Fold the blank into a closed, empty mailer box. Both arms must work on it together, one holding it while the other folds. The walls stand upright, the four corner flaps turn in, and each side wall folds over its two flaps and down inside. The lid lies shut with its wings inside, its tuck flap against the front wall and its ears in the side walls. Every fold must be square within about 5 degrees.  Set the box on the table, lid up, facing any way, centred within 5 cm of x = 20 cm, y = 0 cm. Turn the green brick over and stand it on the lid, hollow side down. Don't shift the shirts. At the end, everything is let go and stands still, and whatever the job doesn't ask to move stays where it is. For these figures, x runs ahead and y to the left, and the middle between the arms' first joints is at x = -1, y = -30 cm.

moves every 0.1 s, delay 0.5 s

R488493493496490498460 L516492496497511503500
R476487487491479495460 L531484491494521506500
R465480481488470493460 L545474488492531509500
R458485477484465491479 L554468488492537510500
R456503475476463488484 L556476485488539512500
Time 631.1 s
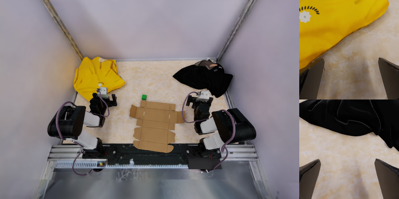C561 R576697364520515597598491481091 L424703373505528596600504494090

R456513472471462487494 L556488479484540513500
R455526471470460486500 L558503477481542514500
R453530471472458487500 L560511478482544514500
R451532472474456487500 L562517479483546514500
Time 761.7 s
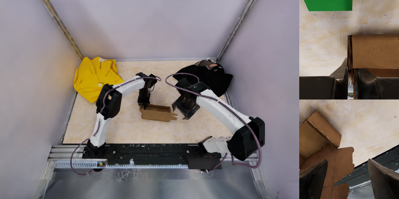C561 R540687328501599512567508426068 L486711348498599484599500486007

R471497515502503501490
R481495517503502501490
R490495517502502501493
R494495517
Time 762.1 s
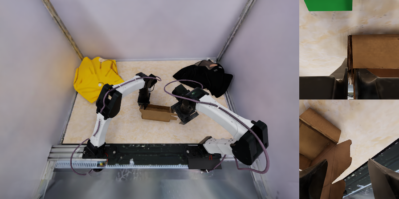C561 R536689323502599512553509415068 L486711348498599484599500486007

R495496516501492499491
R496496516501483498491
R495497513501475497485
R495497511501471497491
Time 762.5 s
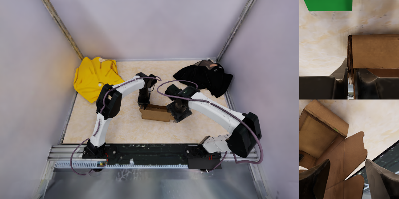C561 R530689325503599512550509414060 L486711348498599484599500486007

R494498509500469496494
R494498510501469496500
R494498510500463495489
R495498509500456495489
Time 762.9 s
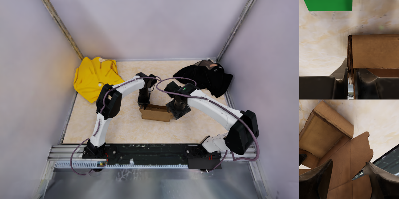C561 R529688328503599512552509415052 L486711348498599484599500486007

R495498510500453494488
R496498509500451494495
R496498506500464495500
R497498505500476497500
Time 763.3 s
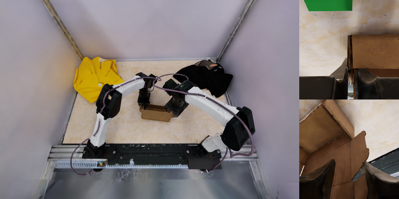C561 R529688330503599513574506434042 L486711348498599484599500486007

R497502505493485500500
R496506507486488502500
R494509508480489504500
R495511506475491505500
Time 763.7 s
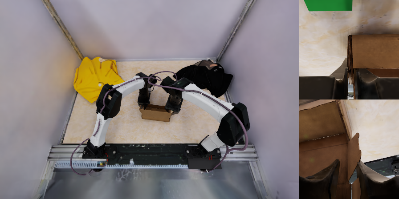C561 R528688332502599513594502466029 L486711348498599484599500486007

R494510502474491506500
R493507500473490508500
R493504496479492507500
R494500493486494506500
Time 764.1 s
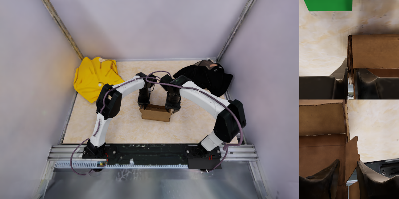C561 R529689334502600508598499480029 L486711348498599484599500486007

R494496491492495505500
R493494493495496504500
R494495496496497504500
R493495497497497503500
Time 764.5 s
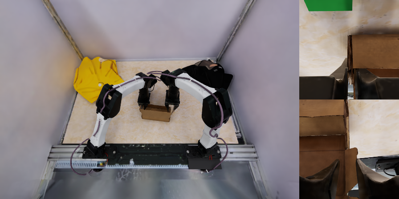C561 R529693338500599486599497485029 L486711348498599484599500486007

R494497498497498503500
R496499498498499501500
R498502498
R499502498
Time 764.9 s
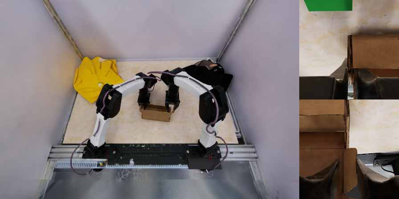C561 R529694337499598479599498488029 L486711348498599484599500486007

hold
hold
hold
R500501501499500500516
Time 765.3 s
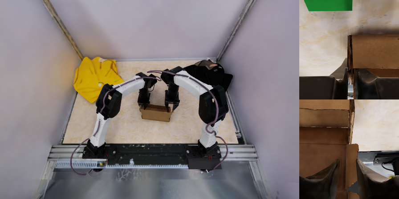C561 R528692336497597477599501489029 L486711348498599484599500486007

R501501502499500500516
R501502502498500500512
R501501503
R501500499
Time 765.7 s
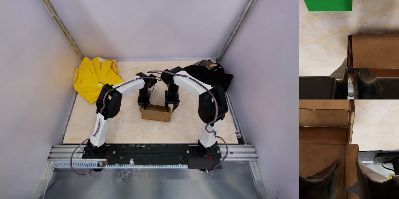C561 R528693336497597477599501489029 L486711348498599484599500486007

R501500496
R501500493
R501500490
R500500491499500501484
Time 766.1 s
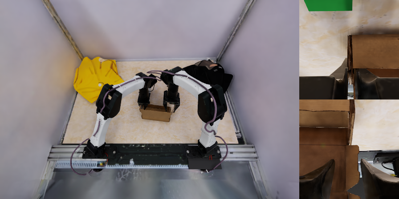C561 R528693336497597476599500489044 L486711348498599484599500486007

R498499495500500501484
R496497497501500502480
R496497498501500502490
R496497498502500501494
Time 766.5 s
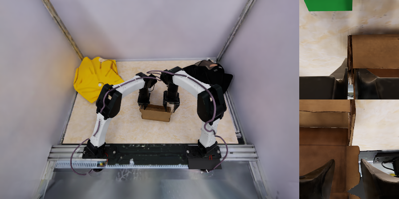C561 R528694336497597474599500489044 L486711348498599484599500486007

R496497499
R496497499502500501492
R497497500502501501492
R498497500502501501493
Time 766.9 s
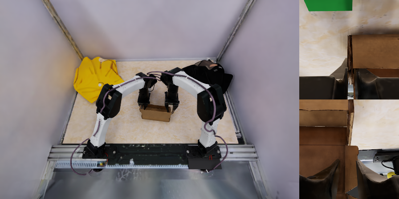C561 R528694335498596473599499489024 L486711348498599484599500486007

R498497500
R498497500
R498497500
R498498500502500501488
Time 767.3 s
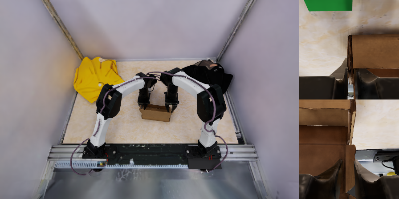C561 R527694334498596472599500490017 L486711348498599484599500486007

R499498500501500501488
R500499500501500501494
R502500500
R502500500
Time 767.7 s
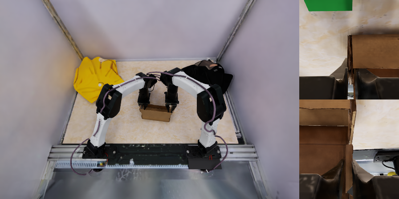C561 R527694334498596473599500489013 L486711348498599484599500486007

hold
R502500500500500500524
R502500500500500500524
R502500500500500500520
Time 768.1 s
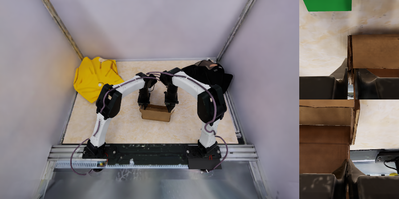C561 R526694334496596474599501489002 L486711348498599484599499486007

hold
R501502500
R501502499
R500502500
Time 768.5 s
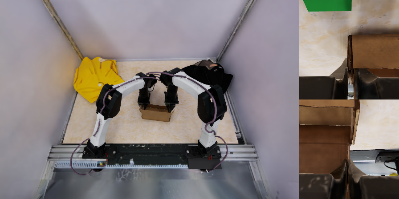C561 R526693334496597474599501489013 L486711348498599484599499486007

R502493502504501498514
R504483504509502497514
R506473506514503497511
R508465508517504496500
R507464502523503495506
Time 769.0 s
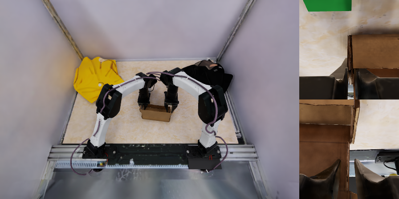C561 R526693334496597475599501489024 L486711348498599484599499486007

R506466497528503494506
R503477492523503494505
R502489492517503495500
R500500496510505496500
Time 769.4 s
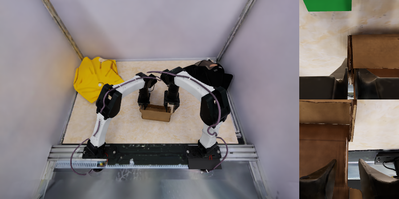C561 R528689335496598481599502488038 L486711348498599484599499486007

R499507497506505495500
R498505499505504497500
R497500503506503499500
R498499506505503499500
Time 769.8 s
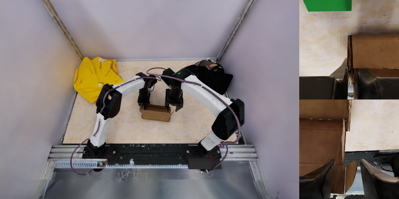C561 R529678331497600503599503490043 L486711348498599484599499486007

R498499507505503499500
R498501506504502499500
R498501506504502499500
R498501505503502499500
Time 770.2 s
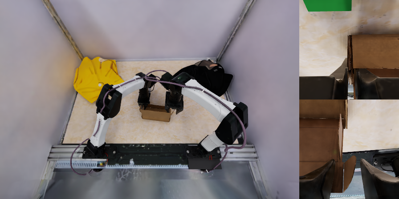C561 R529680328501600507599500488044 L486711348498599484599499486007

R499500503
R500500502
hold
hold
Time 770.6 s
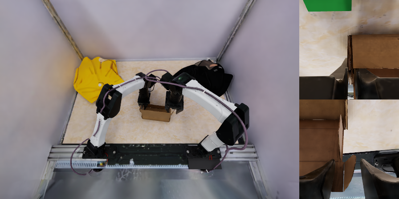C561 R529679329501600509599500487044 L486711348498599484599499486007

R499500501500499500489
R498500501499499500489
R497500502499499500481
R497500502499499500488
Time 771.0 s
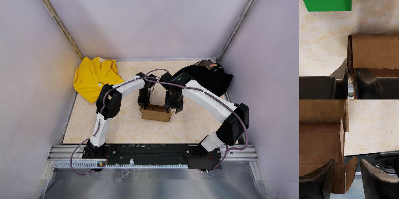C561 R529679330502599511599500485044 L486711348498599484599499486007

R496500502500499500492
R496500502
R496499502500499501490
R497499503500500501490
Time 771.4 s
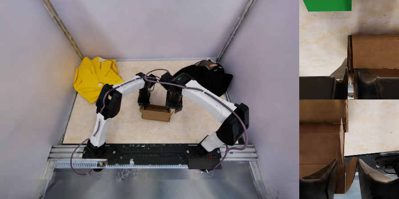C561 R529679330502599511599500485033 L486711348498599484599499486007

R497499503500500500492
R497499503
R498499502
hold
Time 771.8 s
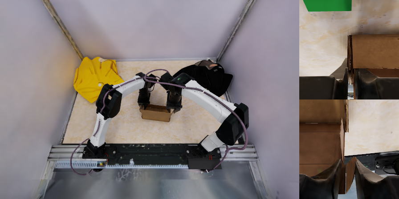C561 R528679330502599511599499486022 L486711348498599484599499486007

R500500499499500500487
R500500499499500500487
R500500499499500500494
hold
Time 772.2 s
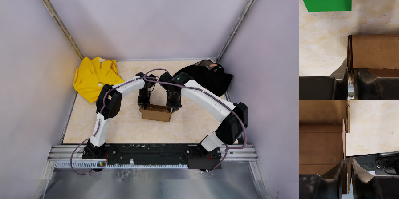C561 R528679330502599512599500486013 L486711348498599484599499486007

hold
hold
R500500499500500501524
R500500499500500501524
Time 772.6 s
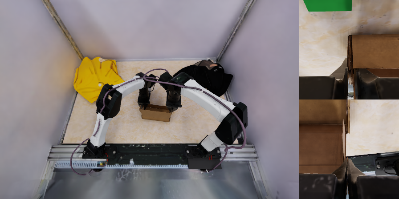C561 R528679331502599511599499486001 L486711348498599484599500486007

R500500499500500501521
hold
hold
hold
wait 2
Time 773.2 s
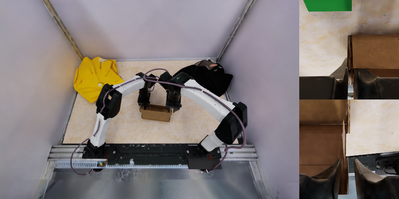C561 R528679331502599511599499486023 L486711348498599484599500486007

hold
hold
hold
hold
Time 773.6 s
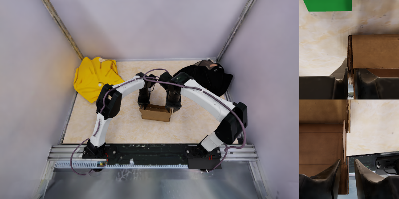C561 R527679331502599511599500486024 L486711348498599484599500486007

hold
hold
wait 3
R502500513 L499500500500500501515
R504499525 L499500499500500501515
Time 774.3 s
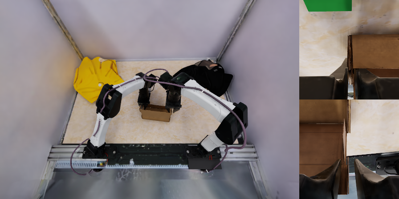C561 R528679330501599511599500486024 L486711348498599484599500486007

R504499536 L499492500501500501514
R504499545 L502481497500500499500
R523501531499498502476 L504472496500500497500
R541502516500497505476 L505464496501500497500
R542502503501487504485 L506456496501500496500
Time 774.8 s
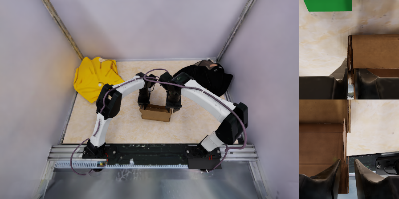C561 R528679331501599511599500486024 L485712348497599485599501485014

R532501496504476502500 L507450496502500495500
R516499497507466501500 L515454507497500484509
R510503497507462499500 L522462517491501473509
R512505498507462498500 L529470526486501463506
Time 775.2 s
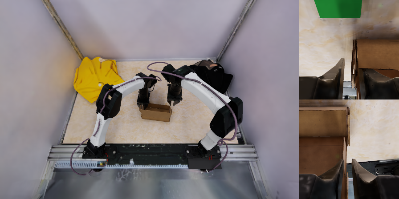C561 R532679342500599511599501483008 L484712350494599488599504485021

R513504498508461498500 L530480530481502458500
R507503488517471502500 L529496512481503470540
R500502477526480507500 L532502494484504481540
R494500469534488512500 L533501480488504490536
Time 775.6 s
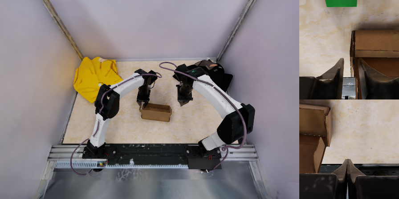C561 R543680340497599514600503500000 L486704353498600492599500484026

R488495471539492515500 L536498478491504494509
R486494478540496516500 L535499481493502496505
R487497480538500515500 L532502484493500498500
R473500488532504514500 L524504482492498501500
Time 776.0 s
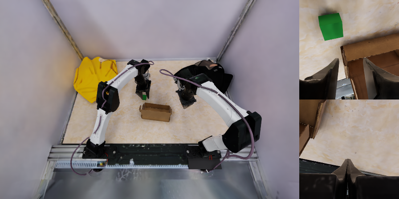C561 R547683335493598520595500531000 L490702367526596485595473487054

R459500495529508513500 L518502482492498503500
R448502503525512512500 L514501480492498505500
R445501506526516515500 L512500480492498506500
R443494521521517514500 L510497482492498504500
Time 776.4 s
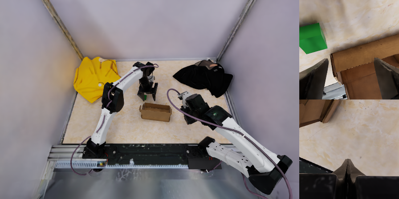C561 R546683320474582550589501545000 L497706364526595481594471483075

R440487533515517514500 L508495483492498502500
R436480541510515513500 L505492485493497500500
R430476541508510513500 L505490487494497499500
R443473530507506513500 L506490488494497498500
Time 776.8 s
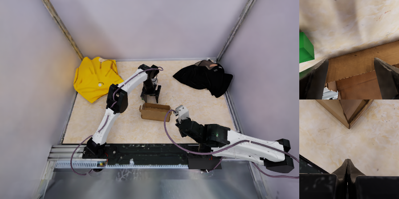C561 R533688311461566564584497554000 L501710362521596479595475483075

R462475521506503511500 L506490488494497498500
R481478513505502509500 L507490489494498497500
R488483510504502506500 L507491491495499497500
R491485508504502505500 L507492494497500497500
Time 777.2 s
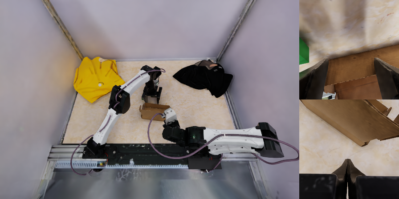C561 R519692316467559574589493545000 L501712361517596478596479483075

R491486508504502504500 L505496496
R493488507503502504500 L502501497
R496492506503502502500 L500503499
R500497504 L499504501
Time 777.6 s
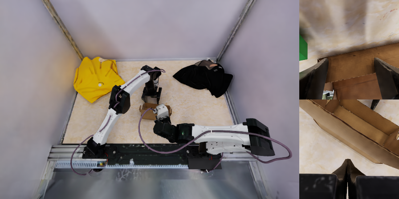C561 R509689320465555576590497543000 L501711359517595475597479485075

R502501502 L499504501
R502502501 L499503501
R501502500 L499502502
L499501502
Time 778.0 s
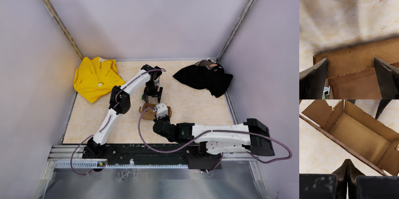C561 R507686322463551577590501543000 L503708358519594473596477486075

L499500502
hold
L499500502
hold
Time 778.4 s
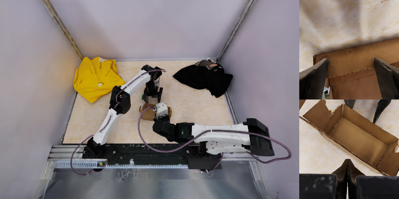C561 R507685322464550579591500541000 L503709358519594473596477486075

R498511499502499501500
R495522498506498503500
R494533497509496504500
R494539496510495504500
R489531499509494506500
R485522503509494508500
R484517505507494509500
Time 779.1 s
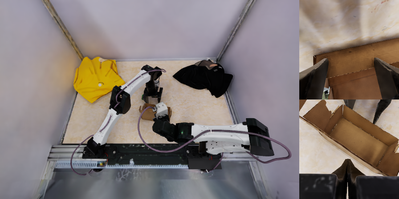C561 R506686323464549579591500541000 L503709358519594473596477486075

R487515505506494508500
R488511504505494508500
R490505504503495507500
R493505503501495505500
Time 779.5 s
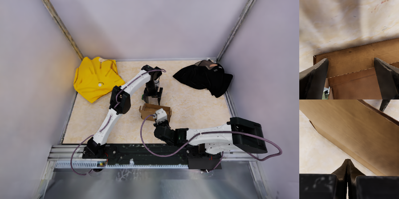C561 R507699323462544582590496544000 L503709358519594473596477486075

R497508501499495502500
R499510501499495501500
R501510499498495499500 L500500499
R502511497498495498500 L500500497
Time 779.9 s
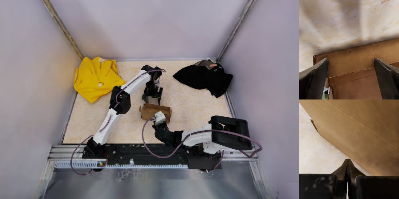C561 R503704325458536583589497546000 L503709358519594473596477486075

R502509497497495498500 L499500495
R502508497498495499500 L498497494
R503508497498496499500 L500491495
R503508497498496499500 L502484495503499497500
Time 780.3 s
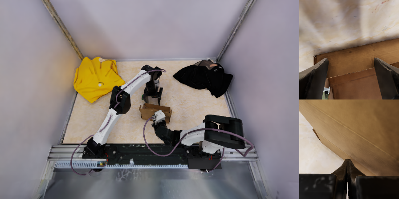C561 R502704328457532584589500546000 L503709358519594473596477486075

R503508497498497499500 L503482496503499497500
R503508497498497498500 L503482497503499497500
R503508496498497498500 L504484498502499497500
R503508496498497498500 L504486497
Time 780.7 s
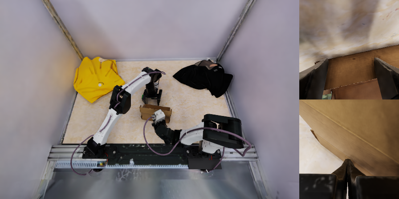C561 R502705328456533583588500547000 L502714356516594470597479486075

R503507496498497499500 L504486497
R502505496499497499500 L504486497
R500502498 L503486498
R498499499 L503489499
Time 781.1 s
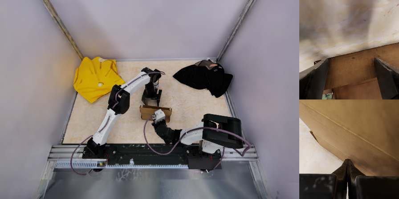C561 R502705329455533583588500547000 L501713356517594472597478486075

R498499500 L502494499
hold
L501503498
L500503499
